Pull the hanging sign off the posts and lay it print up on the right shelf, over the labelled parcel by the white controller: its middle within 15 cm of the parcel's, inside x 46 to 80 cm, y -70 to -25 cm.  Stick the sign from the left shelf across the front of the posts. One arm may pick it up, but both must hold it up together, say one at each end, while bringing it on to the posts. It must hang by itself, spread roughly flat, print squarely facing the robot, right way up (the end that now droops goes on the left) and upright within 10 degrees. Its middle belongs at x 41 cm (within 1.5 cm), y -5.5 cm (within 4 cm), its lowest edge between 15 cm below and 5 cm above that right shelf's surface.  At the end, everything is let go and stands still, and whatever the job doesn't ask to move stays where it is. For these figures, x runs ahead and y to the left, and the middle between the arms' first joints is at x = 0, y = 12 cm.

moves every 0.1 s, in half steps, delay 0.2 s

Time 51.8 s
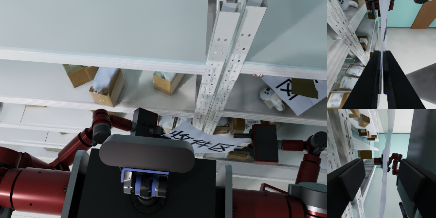C565 R572776343401514508492501400050e612764278 L509773346583555492491500400002e407763309

R500500500500500498495
R500500500500500498495
R500500500498500500495
R500500500500500500495
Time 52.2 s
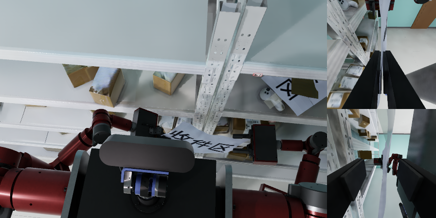C565 R572776343401515508492501400046e612765277 L509773346583555492491500400002e407763309

R500500500500500500495
R500500500500500500495
R500500500500500500495
R500500500500500500495
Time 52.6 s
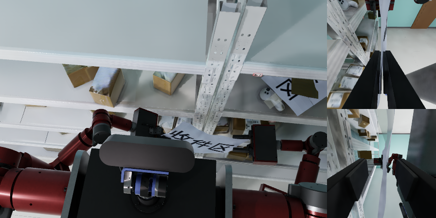C565 R572776343401514508492500400039e612765277 L509773346583555492491500400002e407763309

R500500500500500500495
R500500500500500500495
R500500500500500500495
R500500500500500500495
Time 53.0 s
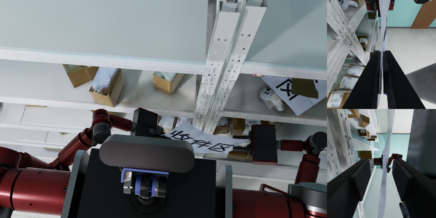C565 R572776343401514508492500400032e612765277 L509773346583555492491500400002e407763309

R500500500500500500495
R500500500500500500495
R500500500500500500495
R500500500500500500495
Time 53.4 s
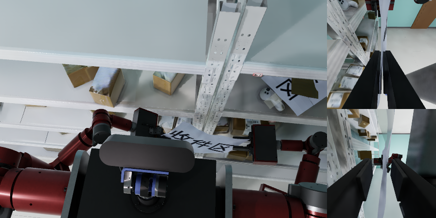C565 R572776343401514508492500400025e612765277 L509773346583555492491500400002e407763309

R500500500500500500495
R500500500500500500495
R500500500500500500495
R500500500500500500495
